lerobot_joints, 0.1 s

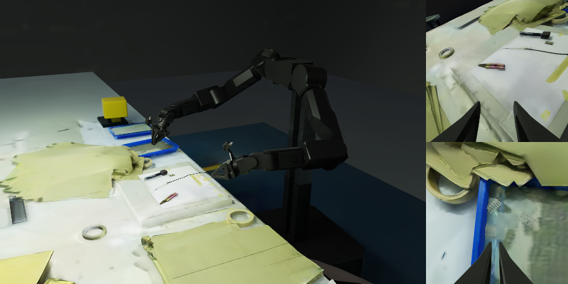R joints -44 37 45 -58 -52 10 47, 594 -324 77, 53 18 -83, 33 -94 0, 9. L joints 11 -46 -12 87 33 -30 -18, 485 314 149, 77 -48 -42, -60 -78 -20, 40. Camera 1006 1677 819, -33 -88 -34, -94 35 0
{"right_j1.pos": -43.7, "right_j2.pos": 36.6, "right_j3.pos": 45.2, "right_j4.pos": -58.5, "right_j5.pos": -51.8, "right_j6.pos": 9.6, "right_j7.pos": 47.3, "right_grip.pos": 9, "left_j1.pos": 10.5, "left_j2.pos": -45.9, "left_j3.pos": -12.1, "left_j4.pos": 87.0, "left_j5.pos": 33.3, "left_j6.pos": -30.2, "left_j7.pos": -18.3, "left_grip.pos": 40}

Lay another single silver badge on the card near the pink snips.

{"right_j1.pos": -43.9, "right_j2.pos": 35.5, "right_j3.pos": 45.8, "right_j4.pos": -56.1, "right_j5.pos": -51.3, "right_j6.pos": 10.5, "right_j7.pos": 46.2, "right_grip.pos": 9, "left_j1.pos": 10.5, "left_j2.pos": -45.9, "left_j3.pos": -12.1, "left_j4.pos": 87.0, "left_j5.pos": 33.3, "left_j6.pos": -30.2, "left_j7.pos": -18.3, "left_grip.pos": 41}
